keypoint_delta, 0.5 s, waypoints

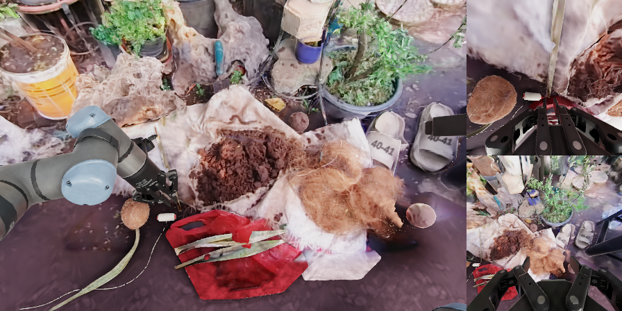R 361 336 225, -1 87 50, 100 -1 4, 88. L -164 690 209, 37 90 -24, 88 -26 40, 19. Camera 761, 1 89 45, 100 -2 0

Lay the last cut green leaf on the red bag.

R500500500495500500504500500 L506540486510495507520497508
